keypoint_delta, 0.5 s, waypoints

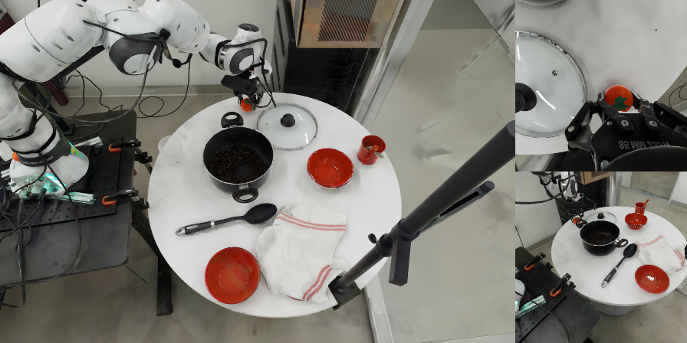R -43 923 910, -5 99 -9, -86 1 51, 58. Camera 939, 0 85 53, 100 0 0

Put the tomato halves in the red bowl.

R504439504494499501502499497
